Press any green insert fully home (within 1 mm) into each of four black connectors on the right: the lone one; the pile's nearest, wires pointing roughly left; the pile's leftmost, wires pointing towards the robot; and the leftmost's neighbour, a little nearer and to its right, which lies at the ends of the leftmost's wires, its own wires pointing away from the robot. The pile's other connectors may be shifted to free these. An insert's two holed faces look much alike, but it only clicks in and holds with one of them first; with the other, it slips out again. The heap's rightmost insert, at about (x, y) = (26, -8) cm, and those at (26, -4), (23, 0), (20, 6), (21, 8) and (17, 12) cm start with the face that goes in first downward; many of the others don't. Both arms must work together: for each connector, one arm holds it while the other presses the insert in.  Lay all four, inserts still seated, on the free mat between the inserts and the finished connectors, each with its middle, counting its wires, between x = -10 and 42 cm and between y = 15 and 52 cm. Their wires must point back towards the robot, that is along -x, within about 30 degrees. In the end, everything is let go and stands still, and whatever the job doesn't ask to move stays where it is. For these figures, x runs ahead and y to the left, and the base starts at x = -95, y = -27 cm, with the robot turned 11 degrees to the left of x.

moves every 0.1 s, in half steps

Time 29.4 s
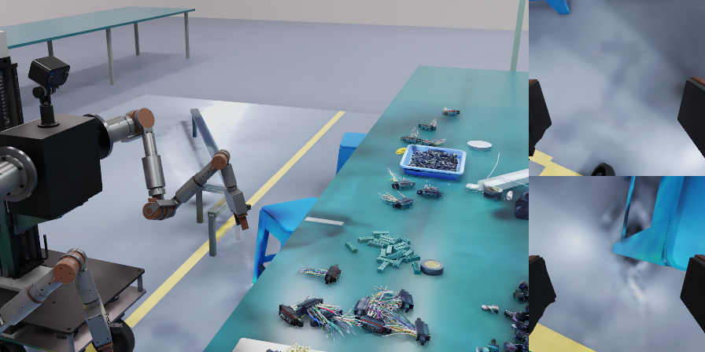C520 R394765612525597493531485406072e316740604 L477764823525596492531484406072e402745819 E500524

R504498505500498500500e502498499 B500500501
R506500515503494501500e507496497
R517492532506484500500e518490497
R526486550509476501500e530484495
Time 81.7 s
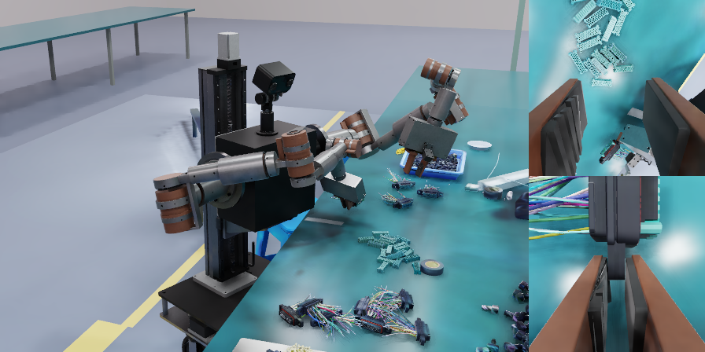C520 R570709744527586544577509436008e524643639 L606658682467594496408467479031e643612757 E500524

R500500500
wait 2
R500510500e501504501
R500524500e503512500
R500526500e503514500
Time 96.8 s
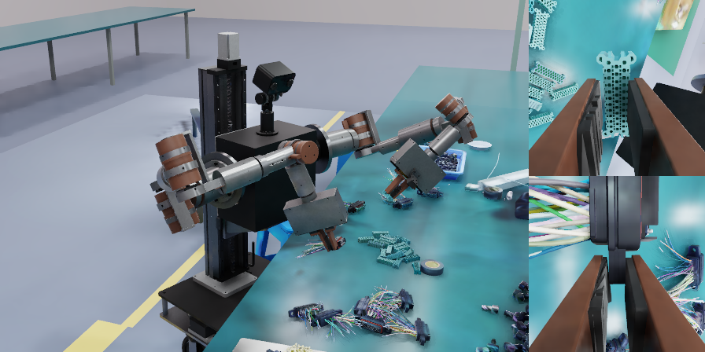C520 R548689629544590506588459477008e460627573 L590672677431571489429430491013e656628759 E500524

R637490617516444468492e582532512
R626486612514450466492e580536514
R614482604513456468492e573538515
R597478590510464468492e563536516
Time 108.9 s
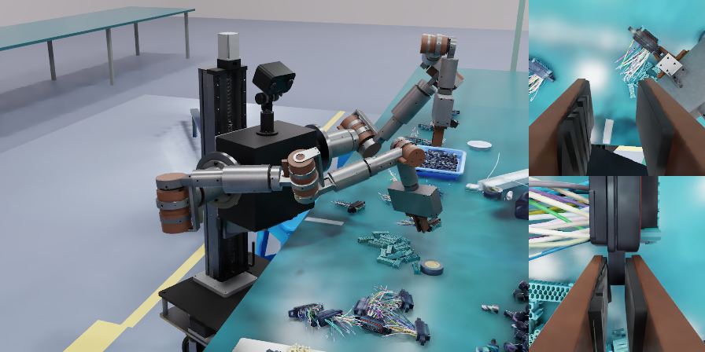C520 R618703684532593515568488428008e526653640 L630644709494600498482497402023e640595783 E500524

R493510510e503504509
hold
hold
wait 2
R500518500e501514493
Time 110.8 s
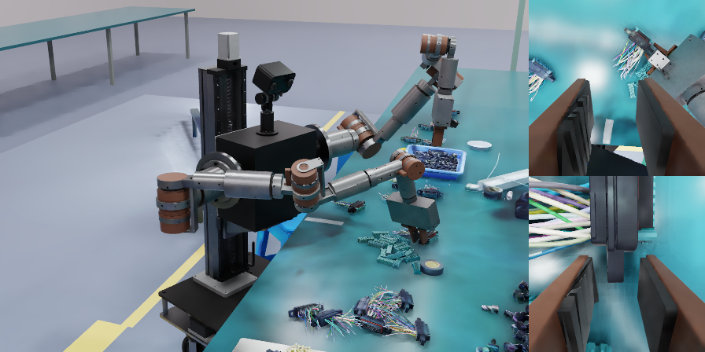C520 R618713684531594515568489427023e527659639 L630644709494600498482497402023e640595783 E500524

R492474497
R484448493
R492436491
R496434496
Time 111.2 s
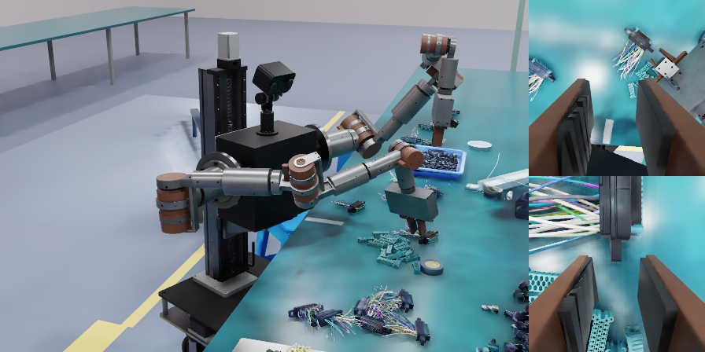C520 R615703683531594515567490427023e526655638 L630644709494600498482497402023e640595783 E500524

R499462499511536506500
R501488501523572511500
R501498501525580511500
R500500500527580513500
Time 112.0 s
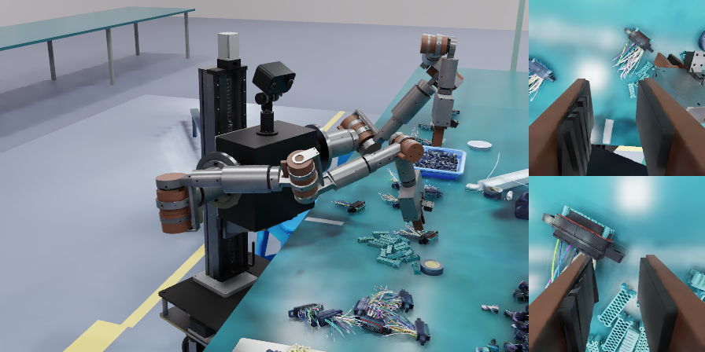C520 R616700682531594515468525409023e526652639 L630644709494600498482497402023e640595783 E500524

R500500500527580513500
R500500500527580513500
R500500500516544507500
R500502500501508501500
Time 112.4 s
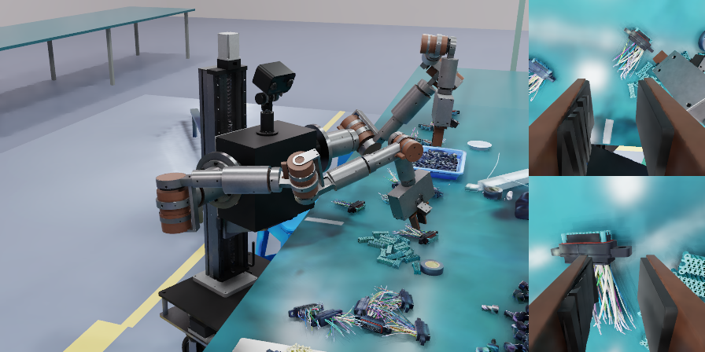C520 R616699683531594515427534441023e526653639 L630644709494600498482497402023e640595783 E500524

hold
hold
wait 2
R499496490500502500500e499500490
R496488465499510499500e495494469
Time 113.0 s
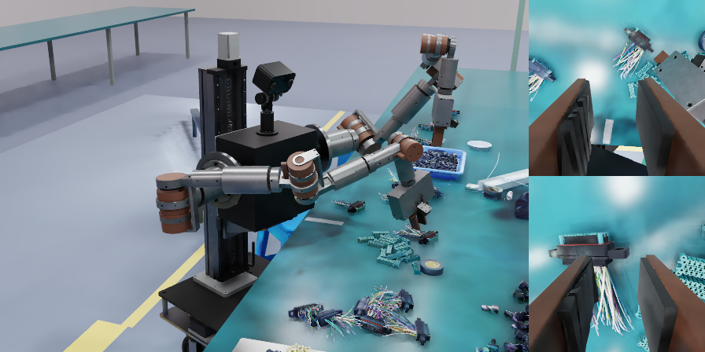C520 R615699683531594515427534441023e526653639 L630644709494600498482497402023e640595783 E500524

R492478429497518497500e486486443
R484472395494524497500e478480418
R470470370492532497500e465474399
R453474355492538497500e453470387
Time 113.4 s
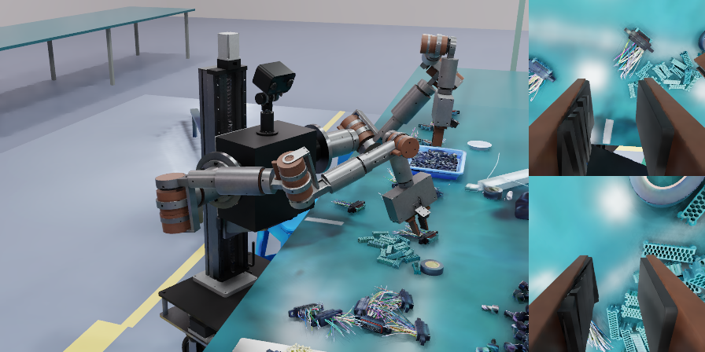C520 R610694659535594504416533457023e520648620 L630644709494600498482497402023e640595783 E500524

R432484345490540499500e437468379
R411496341489542503500e423466379
R392508345491542506500e413468386
R380518355493542507500e406472393
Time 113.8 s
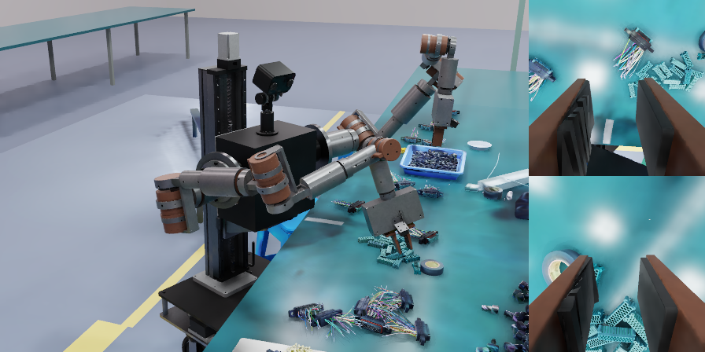C520 R590694628531594488406529483023e505642596 L630644709494600498482497402023e640595783 E500524

R372524370494542508500e405476409
R376526392496538510500e409480424
R389526416496532510500e421484443
R413522440497524506500e440490458
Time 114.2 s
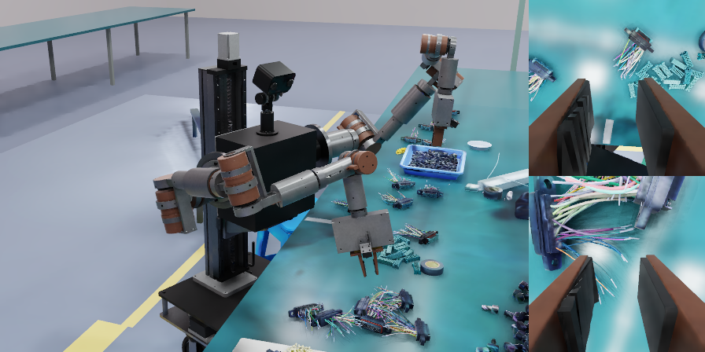C520 R566700607520595478403522508023e488638581 L630644709494600498482497402023e640595783 E500524

R447514466499512504500e461496474
R480506486e486498491
hold
hold
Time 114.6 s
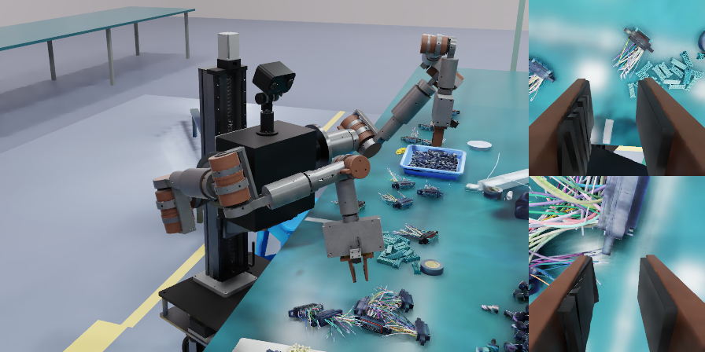C520 R561701604518596477403521512023e484638579 L630644709494600498482497402023e640595783 E500524

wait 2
R506510497500510500500e508504503
R520532494500532500500e530514516
R530548493500546500500e547522524
R524542496500536500500e538520521
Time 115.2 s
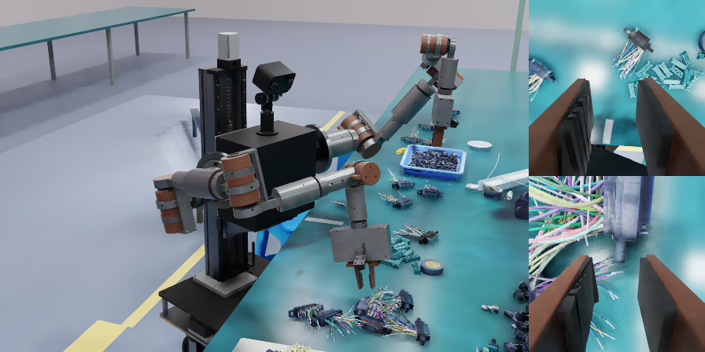C520 R565706603514596474408522531023e489639582 L630644709494600498482497402023e640595783 E500524

R511520500500514500500e517510509
R501506501
hold
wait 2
R503510497e501506499
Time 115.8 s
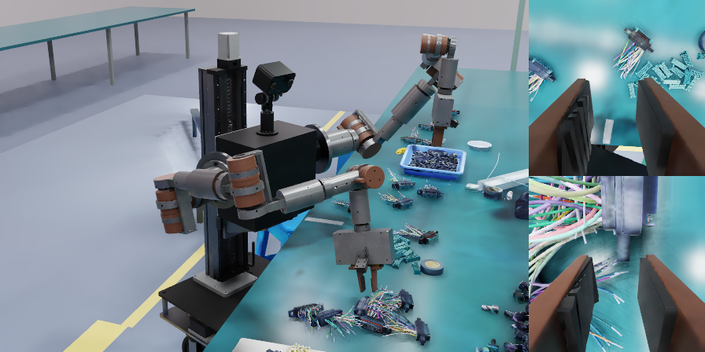C520 R566708603512596473410522537023e491641583 L630644709494600498482497402023e640595783 E500524

R504528493e503516497
R503534492e501518496
R501518496e501510499
R500504500
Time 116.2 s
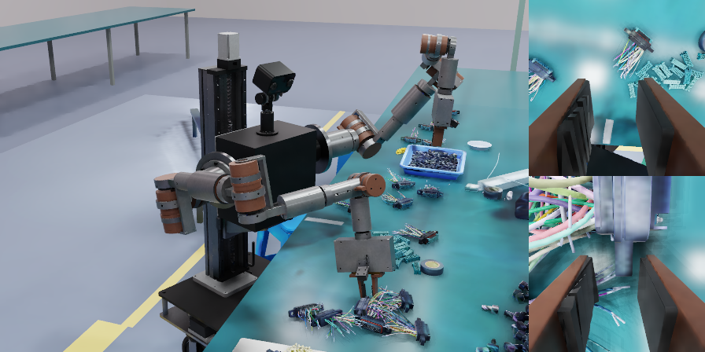C520 R567713602511596473410521537023e492643582 L630644709494600498482497402023e640595783 E500524

hold
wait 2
R497500497e499500499
R494500494e497500497
R496500493500502500500e497500497
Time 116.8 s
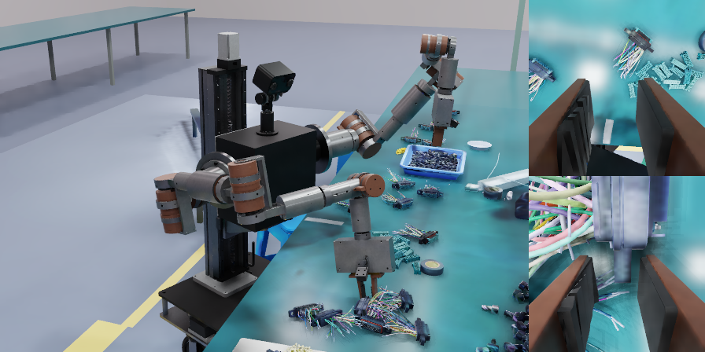C520 R566713601511596473410521537023e491643582 L630644709494600498482497402023e640595783 E500524

Re500500500
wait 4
L499508496e501504496
L493528487503496497500e504508484
L486554477506492494500e506514472
L476580470507490490500e510522459
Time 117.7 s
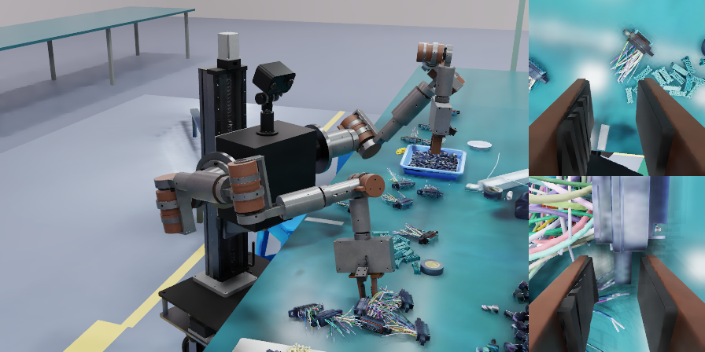C520 R566713601511596473410521537023e491643582 L628651706497600500487500401023e641597779 E500524

L466600466506488489500e513530451
L455614466504488490500e512536444
L445622470506490492500e513542439
L435626477504492493500e512548435
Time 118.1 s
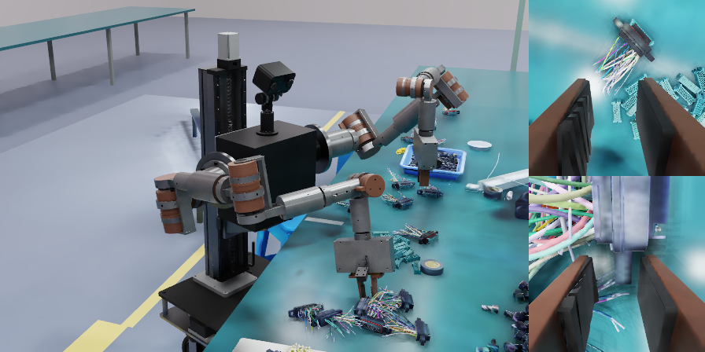C520 R566713601511596473410521537023e491643582 L618675699504600503496503400023e643605768 E500524

L424626485500494497500e513552439
L418618497497496500500e513554445
L415604505497498503500e509552449
L416588512497500506500e506548455
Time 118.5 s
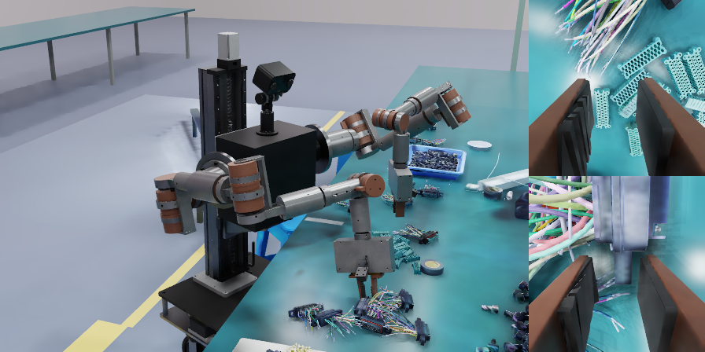C520 R566713601511596473410521537023e491643582 L600698697504600501501501400023e645615756 E500524

L428570515499500507500e506542463
L445550515499500507500e504534473
L466530511e503520486
L487512504e500508494
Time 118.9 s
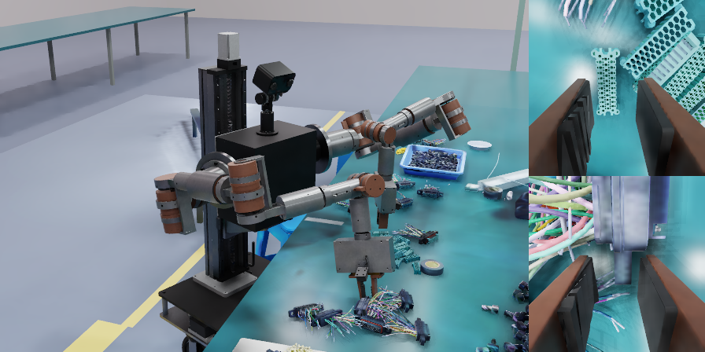C520 R566713601511596473410521537023e491643582 L591707700500600500501500400023e646621751 E500524

hold
hold
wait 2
L500508508
L500516514
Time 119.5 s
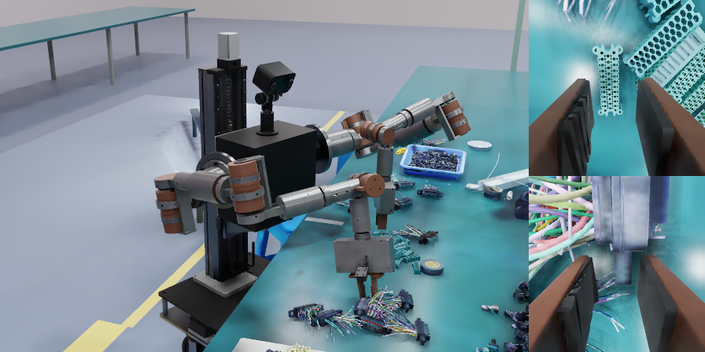C520 R566713601511596473410521537023e491643582 L590709701501600499500499400023e646621751 E500524

L501518513
L501518510
L501514507
L500510503
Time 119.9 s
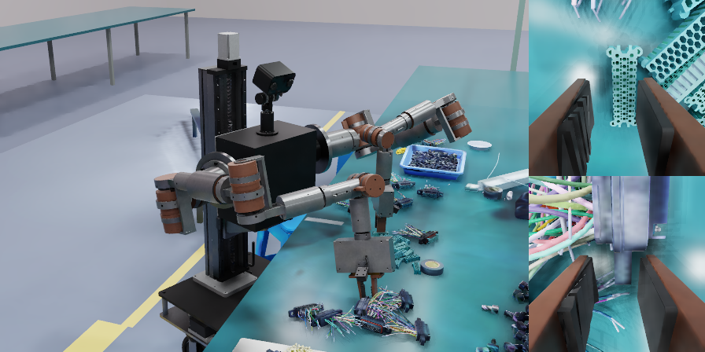C520 R566713601511596473410521537023e491643582 L590712703500600500500500400023e647623751 E500524

L500508503
L501508507
L500504511
L500502514
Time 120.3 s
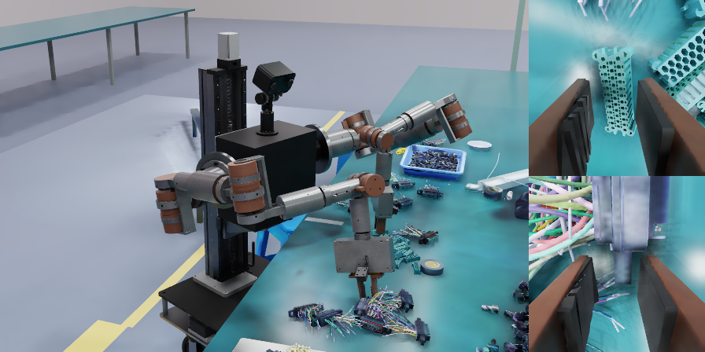C520 R566713601511596473410521537023e491643582 L590713704500600499500499400023e648623752 E500524

L500500514e501486513
L500498514e498484513
L501498510
L501492504
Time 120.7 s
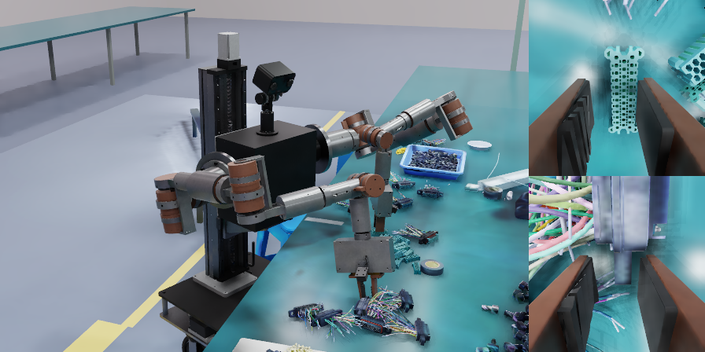C520 R566713601511596473410521537023e491643582 L590713707500600500500500400023e648621753 E500524

L500486503
L499488496
L500492489
L501496490
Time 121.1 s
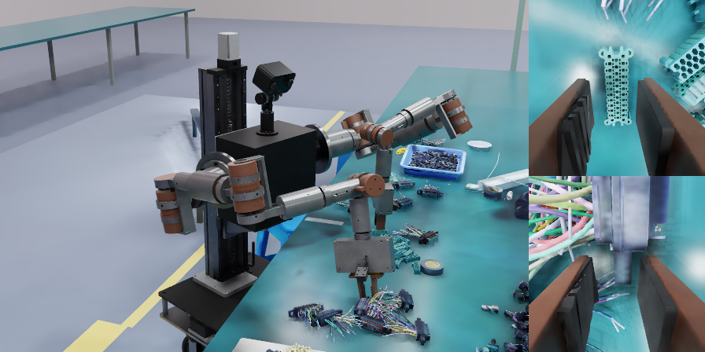C520 R566713601511596473410521537023e491643582 L590711706500600500501500400023e648620754 E500524

L500500494
L499502496
L501502496e493492501
L501502496e494490503
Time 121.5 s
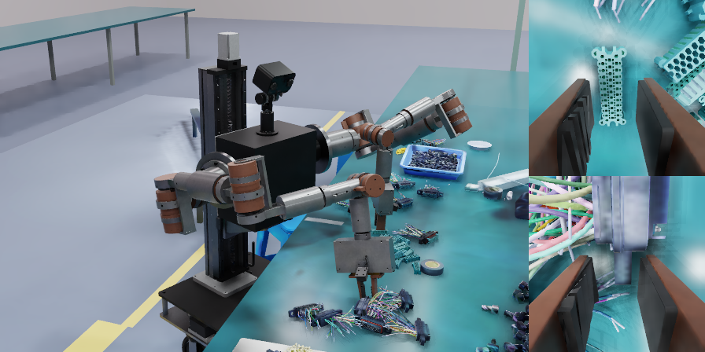C520 R566713601511596473410521537023e491643582 L590711705500600500501500400023e647620753 E500524

L501500496
L500500494
L500502494
L499502496
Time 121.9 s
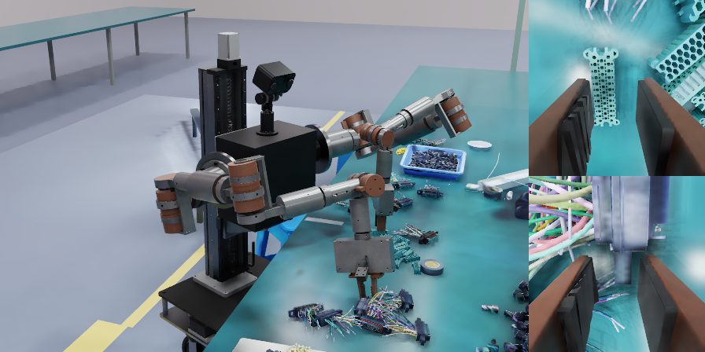C520 R566713601511596473410521537023e491643582 L590711704500600500501500400023e646619753 E500524

L500502497
L501502496
hold
hold
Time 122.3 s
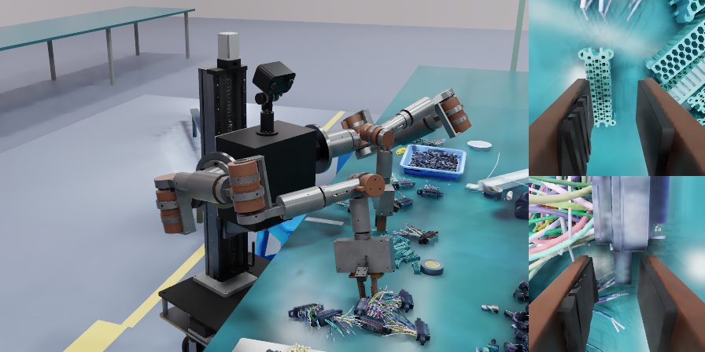C520 R566713601511596473410521537023e491643582 L590711703500600500501500400023e646619753 E500524

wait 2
L501504504501498501500e504502501
L501514513501496501500e507506504
L501518516e507506504
L500510508e503502503
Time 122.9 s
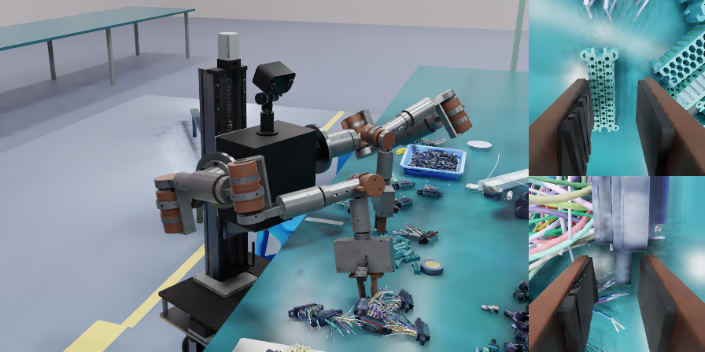C520 R566713601511596473410521537023e491643582 L590712704499600499502499400023e647620753 E500524

L500502503
L501502501
L501504501
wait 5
L500498506e501498504
L501486513e503492511
L501486513e503490511
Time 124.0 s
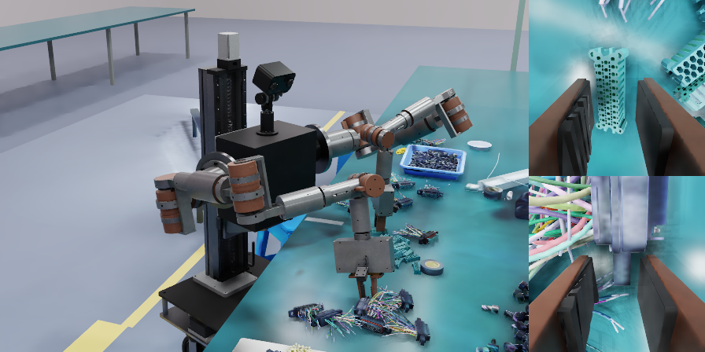C520 R566713601511596473410521537023e491643582 L590712706499600500502500400023e647619754 E500524

L500492506e501494507
hold
hold
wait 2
L500506500e500502500
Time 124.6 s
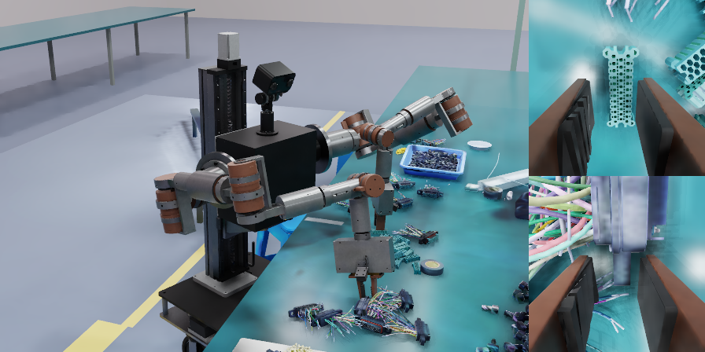C520 R566713601511596473410521537023e491643582 L590712707500600500502500400023e647619754 E500524

L500514500e501506496
L500516500e501508496
L500510500e501504499
hold
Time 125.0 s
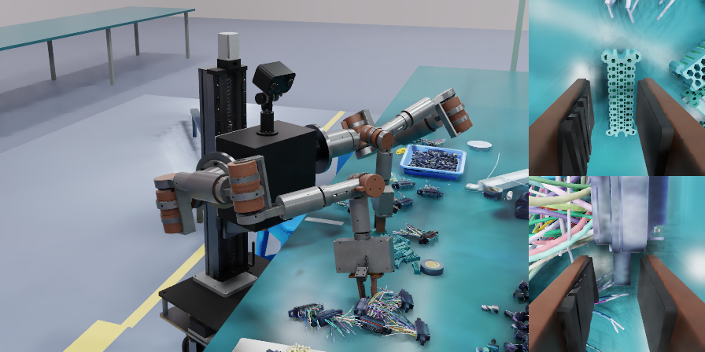C520 R566713601511596473410521537023e491643582 L590713707500600500502500400023e647619754 E500524

hold
hold
hold
R499500501500500500477 L500500500500500500477
R500500500500500500477 L500500500500500500477
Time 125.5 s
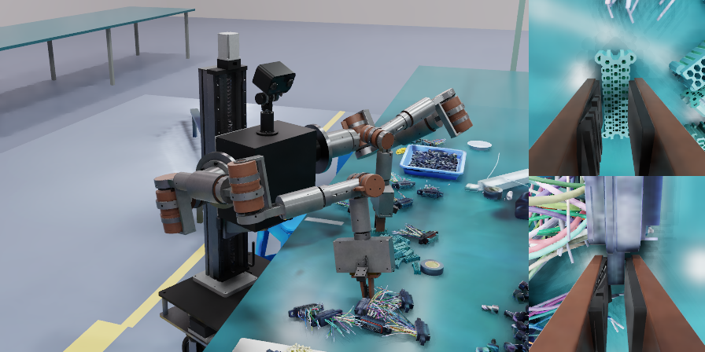C520 R566713601511596473410522538008e491643582 L590713707500600500502500400013e647619754 E500524

R500502500500500500493 L500500500500500500487
R500500500500500500493 L500500500500500500487
R500500500500500500492 L500500500500500500487
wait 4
R501466501 L500480500
R500432503 L500458500
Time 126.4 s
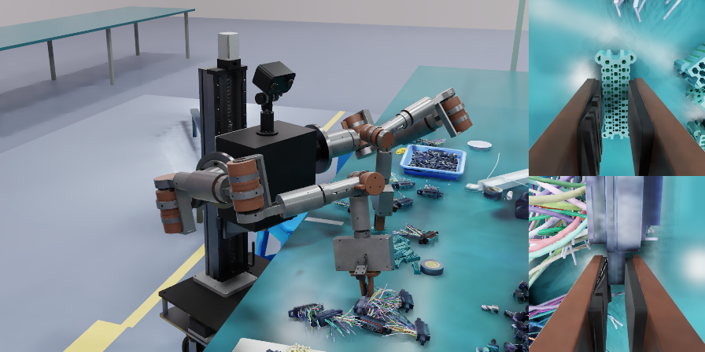C520 R565710601511596473410521538008e491642583 L590711707500600501502501400013e647618754 E500524

R504416510 L500448497
R507418518 L499448499
R508420523 L499450499
R508420523 L500450500
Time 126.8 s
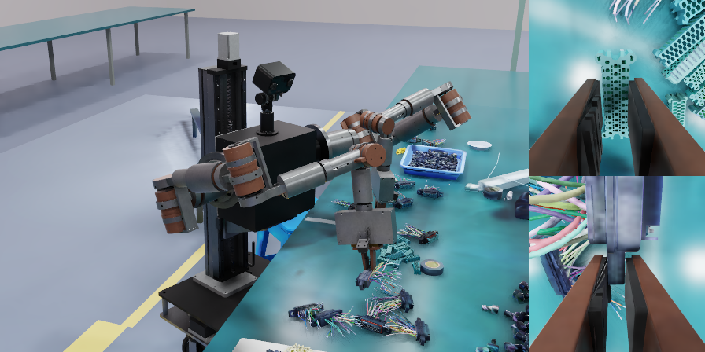C520 R566693604511596473410521538008e492634586 L590701707500600501502501400013e646615757 E500524

R506454514496458513492 L500470500497544500490
R503488506490414524492 L500492497497588500490
R500500500490404527492 L499502499501598501490
R500500500490404527492 L497502500501598501490
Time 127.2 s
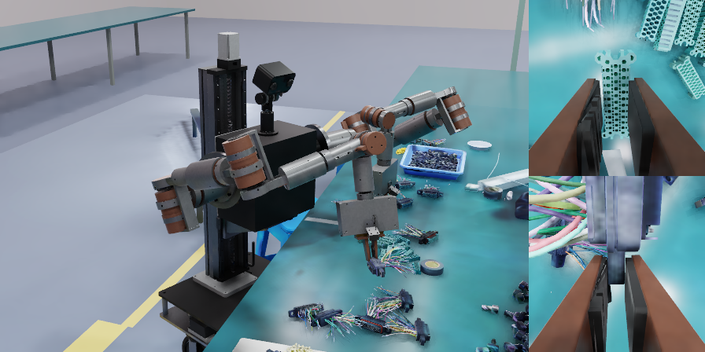C520 R567688605511595472401508487008e492630589 L590698707500600500451500413013e649618757 E500524

R500500500490404527492 L497500500500598500490
R500500500490404527492 L499500501500598500490
R500500500490406527493 L497502500501598501490
R500500500490406527493 L499502499501600501490
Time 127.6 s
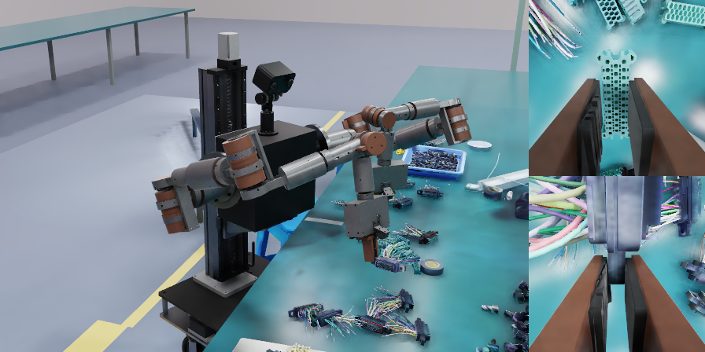C520 R567688605511596473445483418008e492631589 L590698707500600500402500480013e652627753 E500524

R500502500489404525493 L497502500500556500490
R500502500489404525493 L497502500499510501490
R500500500488404528493
R500500500488404528493
